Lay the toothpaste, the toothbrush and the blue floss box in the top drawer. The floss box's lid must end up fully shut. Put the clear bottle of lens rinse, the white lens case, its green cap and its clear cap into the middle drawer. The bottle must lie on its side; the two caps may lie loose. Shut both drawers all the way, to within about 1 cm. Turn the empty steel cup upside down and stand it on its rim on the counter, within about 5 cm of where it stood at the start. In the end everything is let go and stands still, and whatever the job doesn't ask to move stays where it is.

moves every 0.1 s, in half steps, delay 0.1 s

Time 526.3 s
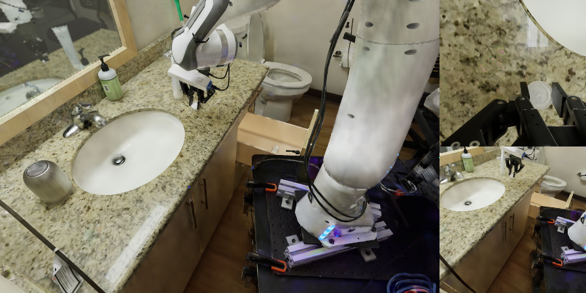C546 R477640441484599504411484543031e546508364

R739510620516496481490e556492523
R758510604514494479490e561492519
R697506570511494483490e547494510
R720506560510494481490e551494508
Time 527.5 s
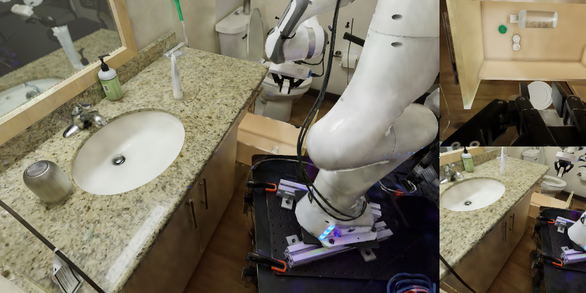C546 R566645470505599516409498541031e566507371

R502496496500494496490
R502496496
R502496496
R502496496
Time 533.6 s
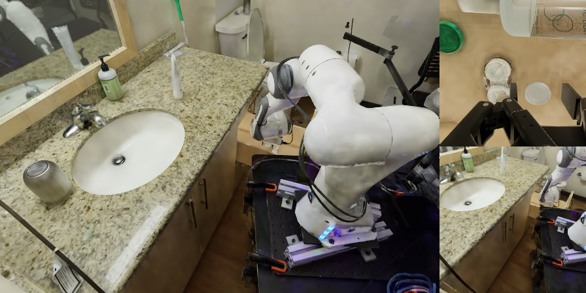C546 R566751492507598516408500539053e562596417

R498496502
R500478498
R502462494
R503434488
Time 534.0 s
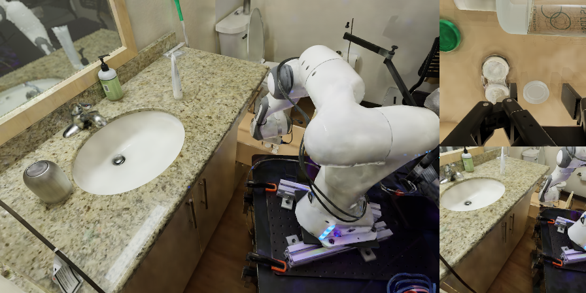C546 R565751492506598516408499539053e562596417

R505406482
R508370475
R509344465
R510326457
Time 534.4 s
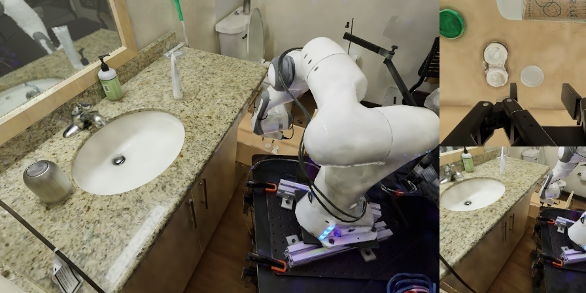C546 R566742494506598517408499540053e561588418

R508362452
R508360447
R509358443
R511344441
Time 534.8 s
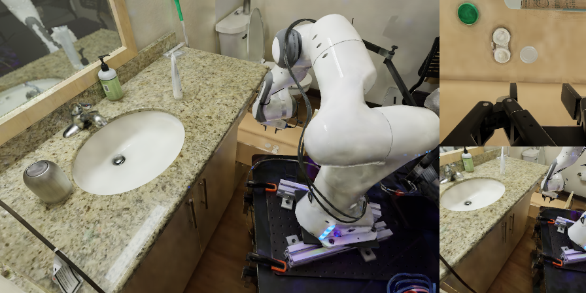C546 R566723494506598517408499540053e562569417

R511328443498494500500
R508364447
R511362445496494502500
R511360445496492506492
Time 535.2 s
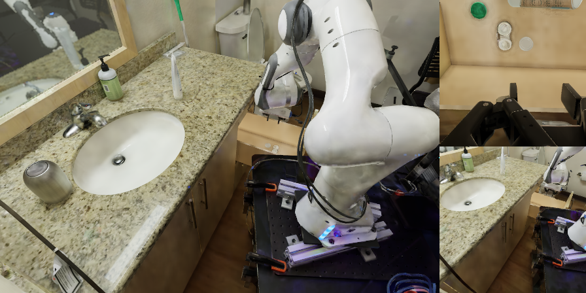C546 R567704492505598518408498539053e563552413

R510346447495490510492
R510332451495488514485
R510324453495486516491
R510366455495488512482
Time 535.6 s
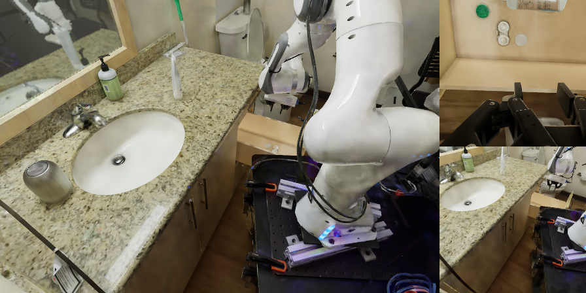C546 R567685491499598517407493536040e569537406

R508370454497486514489
R502372454497484518491
R497404458497486514500
R503434462497490508500
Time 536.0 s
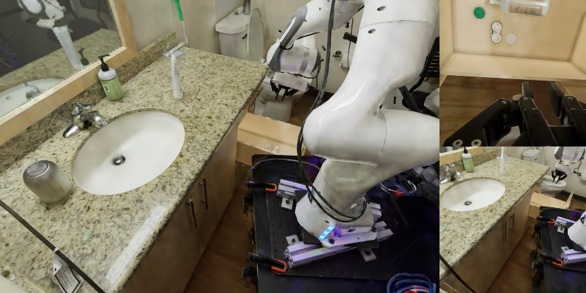C546 R567666490490598516406485530026e577525397

R505468462
R499492464
R497500468
R500498470
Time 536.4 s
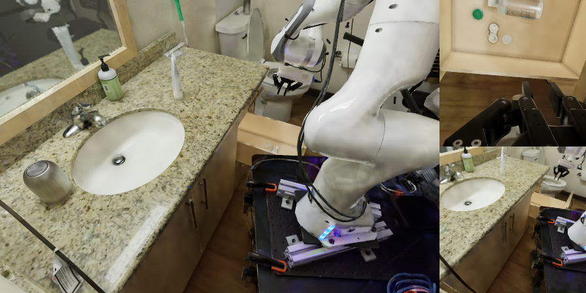C546 R568661488487598515405483527026e580521392

R504494478
R505490486
R504490494
R504492500
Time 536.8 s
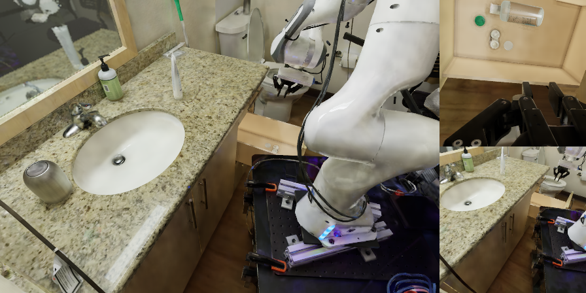C546 R567661485487598514405483527026e580520391

R502498502
R502502504
R500504504
R500504504
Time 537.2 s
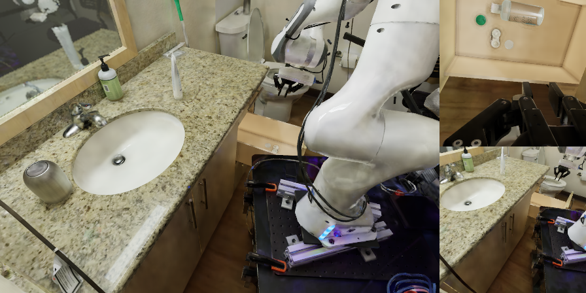C546 R568660485487598514405484527026e579519390

R500504504
R500504504
R500504504
R500504504
R500504504
R500504504
R500504504
R500504504
R500504504
R500504504
R500502504
R500500506
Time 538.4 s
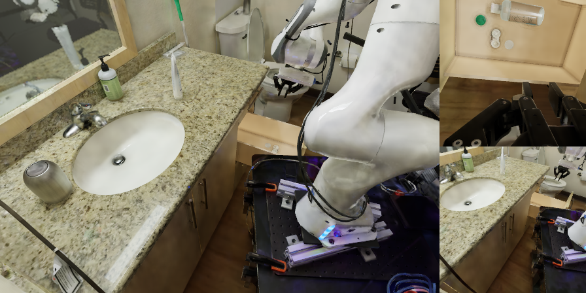C546 R568660485487598515405483527026e579519390

R500498504
R500498504
hold
hold
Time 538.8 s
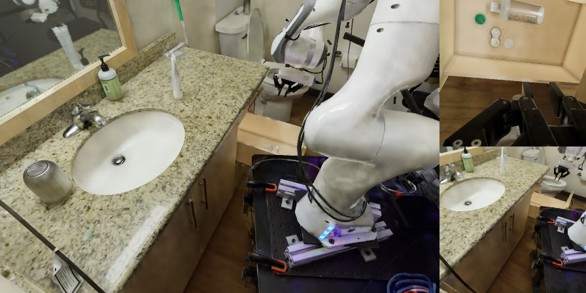C546 R568660485487598515405483527026e580519391

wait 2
R504504496e498500500
R517510489496502502500e502502502
R538522479492504503500e505506506
R563536465488504505500e511510509
R582546451483504509500e515514511
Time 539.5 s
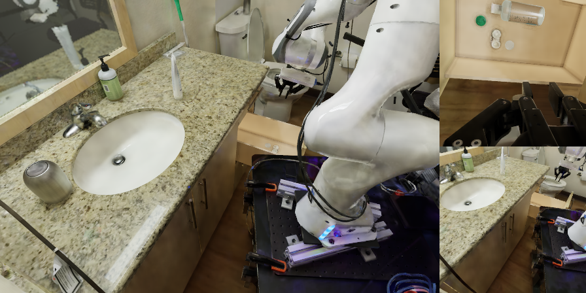C546 R570662484486598514406482529026e580520391

R593554439481504512500e521516514
R600558432483506517500e525520516
R600558430484506521500e527522518
R598556428488506523500e529524518
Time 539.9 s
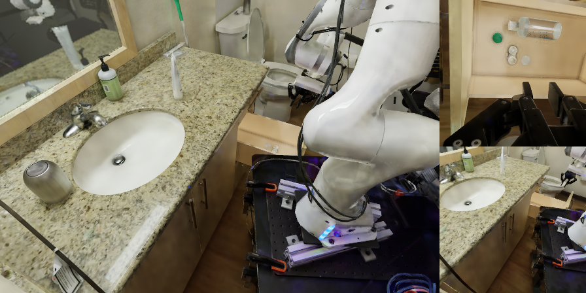C546 R584670475480598506408479533026e583522393

R592552431494508526500e529526518
R587546437500508526500e529526516
R581540442506508527500e529526516
R578534452510508525500e529524514
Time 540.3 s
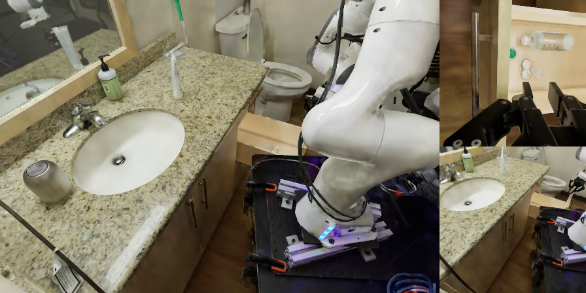C546 R597677465469595504412470537026e587525395

R573526462514510521500e527524512
R569520472517510517500e525522512
R562516479519508514500e521518510
R551510486517506511500e517516507
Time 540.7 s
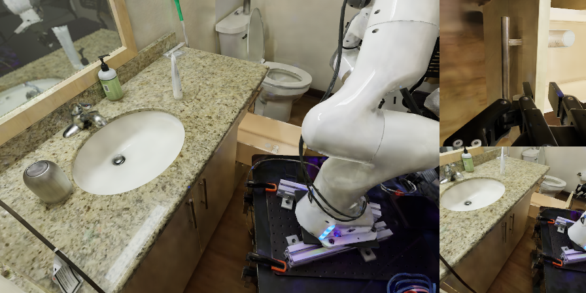C546 R610683458458590514419456539026e592529397

R541506491515506507500e513512507
R529504494510504505500e508508505
R516500497506502502500e504504502
R506498499
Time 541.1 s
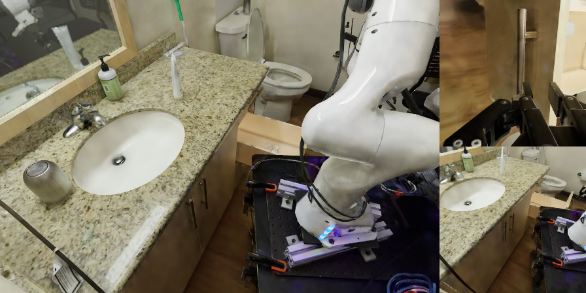C546 R616684456455587522422450538026e594531398

hold
R502498496
R502498496
R502498496
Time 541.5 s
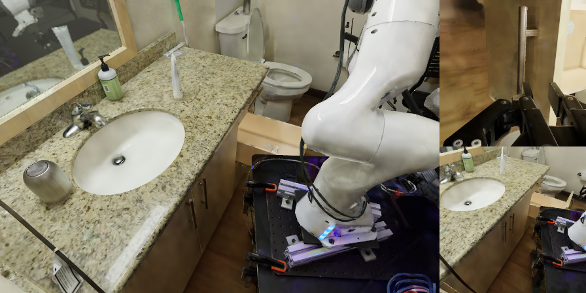C546 R616684457455586522422450537026e594531398

R502498496
hold
hold
hold
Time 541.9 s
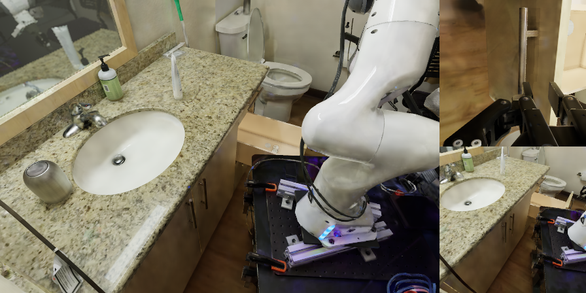C546 R617684456455586523422449537026e594531398

hold
R496520502
R494538501
R488562505
R483582509
R481584512
R483580515
